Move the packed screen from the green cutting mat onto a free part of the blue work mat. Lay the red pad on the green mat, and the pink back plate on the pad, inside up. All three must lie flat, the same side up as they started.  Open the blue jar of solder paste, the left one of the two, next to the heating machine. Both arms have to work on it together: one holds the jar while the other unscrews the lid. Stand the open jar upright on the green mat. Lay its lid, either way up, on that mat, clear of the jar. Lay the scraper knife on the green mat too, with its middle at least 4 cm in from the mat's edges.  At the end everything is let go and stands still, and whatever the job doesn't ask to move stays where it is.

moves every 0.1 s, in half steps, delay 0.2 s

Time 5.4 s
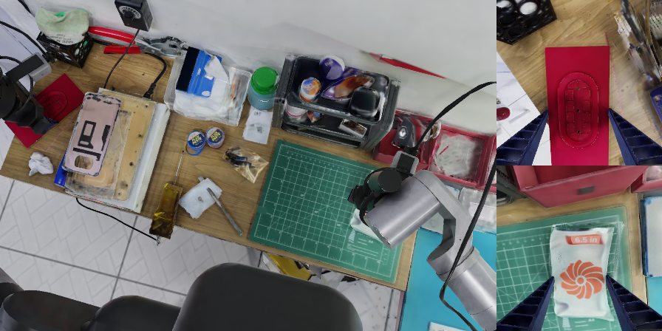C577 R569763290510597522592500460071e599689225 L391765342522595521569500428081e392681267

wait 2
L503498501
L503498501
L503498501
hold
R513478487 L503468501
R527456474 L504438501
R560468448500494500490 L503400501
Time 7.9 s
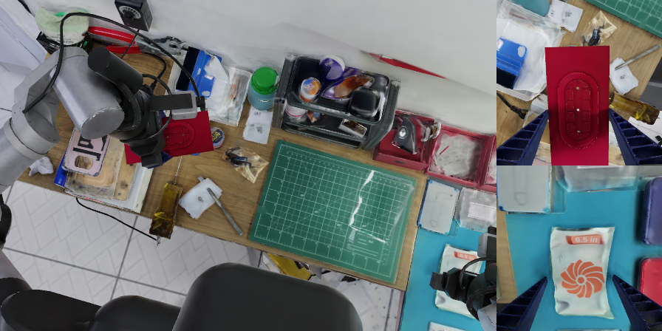C577 R608763252505597523597500476091e615653188 L466736317531595504515500401081e399682274

R497442499e498420518 L626526472500524500490
R497466499e497454510 L624530473500522500490
R497492499 L623532475500520500490
R497502499 L623530477500520500490
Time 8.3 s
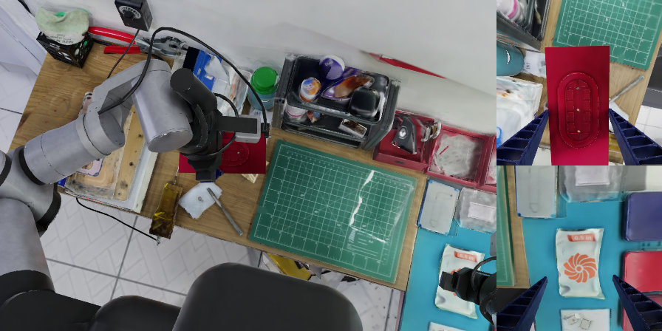C577 R608753252506597524597500477091e615640191 L492741311531595499497500400081e417686283

L623532477501522502490
L621534478501522502490
L621534478500520500490
L595548482500514500490
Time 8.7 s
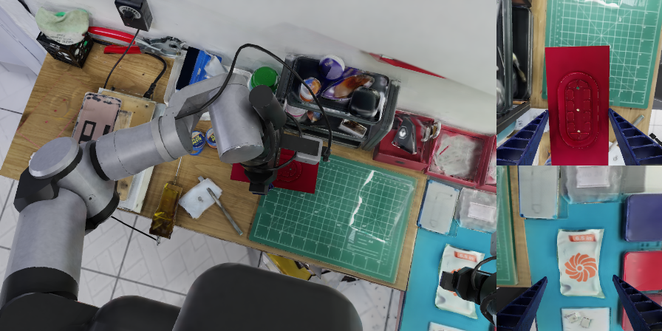C577 R608752252506597524597500477091e615639191 L518747305531595494482500402081e439688286

L570560489501508502490
L537564496
L522558497
L506536500e508498499
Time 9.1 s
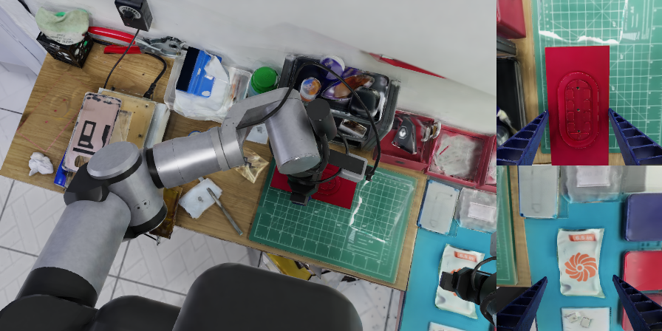C577 R608752252506597524597500477091e615639191 L537757302530595491472500404081e457688284

L501514497e499494504
L498500507
L497500503
L499502503
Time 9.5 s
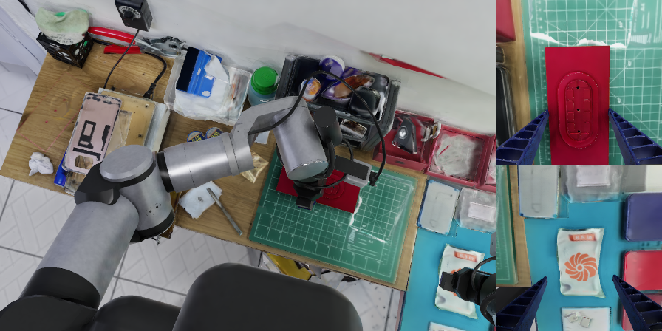C577 R608752252506597524597500477091e615639191 L539763301530595491472499404081e460688283

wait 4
L500502500
L500506500
L500508500
L499510498
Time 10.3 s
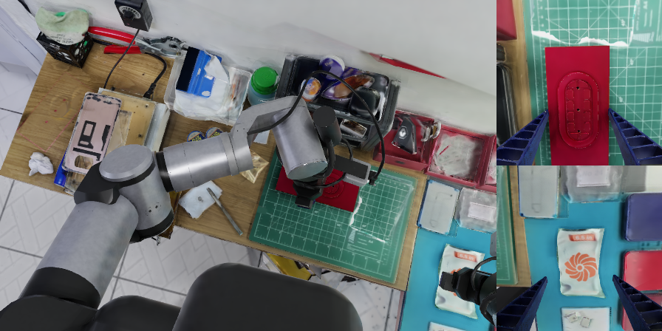C577 R608752252506597524597500477091e615639191 L539763302530595491472500404081e460688283

L497510499
L497508499e497490510
L500508500e497488510
L500500500
